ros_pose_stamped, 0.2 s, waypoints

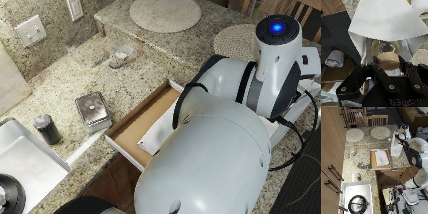R 685 -77 235, 45 -17 -88, 34 94 -1, 50. Camera 108 -24 804, 53 29 -80, 49 -87 0
pose: {position: {x: 0.6850, y: -0.0766, z: 0.2349}, orientation: {x: 0.169, y: 0.954, z: -0.046, w: 0.245}}
gripper: {position: 0.0502}

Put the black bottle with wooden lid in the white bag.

pose: {position: {x: 0.6844, y: -0.0802, z: 0.2239}, orientation: {x: 0.173, y: 0.950, z: -0.048, w: 0.256}}
gripper: {position: 0.0107}
